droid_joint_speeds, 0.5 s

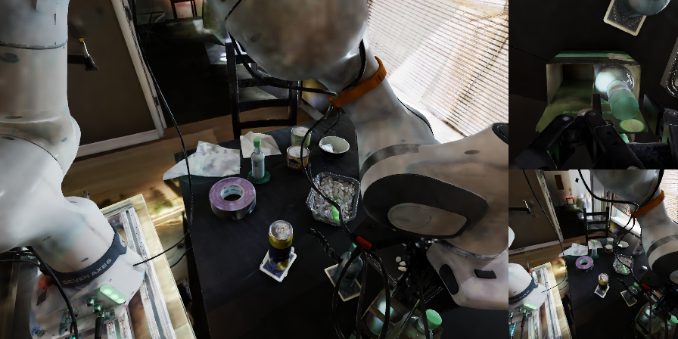R joints -21 27 -17 -116 12 141 34, 475 -367 162, 0 0 -100, 98 20 0, 46. Camera 155 -401 647, 37 66 -66, 86 -52 -3

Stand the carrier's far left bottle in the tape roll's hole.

[-0.01, 0.00, 0.00, 0.00, 0.00, 0.00, 0.00, 0.48]
